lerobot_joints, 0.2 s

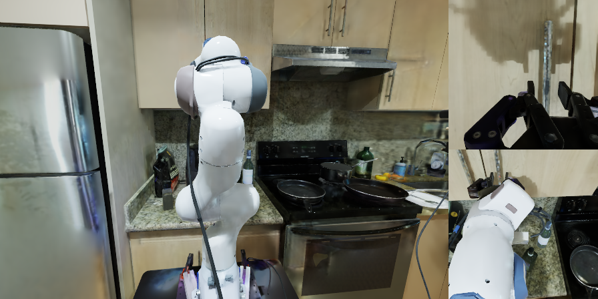R joints 1 -26 -3 -111 -9 160 7, 593 -22 733, 96 -7 -27, 7 100 0, 38. Camera -510 38 540, 98 -11 -18, -11 -99 0
{"j1.pos": 1.3, "j2.pos": -26.3, "j3.pos": -2.7, "j4.pos": -110.6, "j5.pos": -9.4, "j6.pos": 160.0, "j7.pos": 7.2, "grip.pos": 43}

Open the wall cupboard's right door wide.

{"j1.pos": 1.5, "j2.pos": -24.7, "j3.pos": -3.0, "j4.pos": -109.2, "j5.pos": -9.2, "j6.pos": 160.4, "j7.pos": 7.0, "grip.pos": 44}
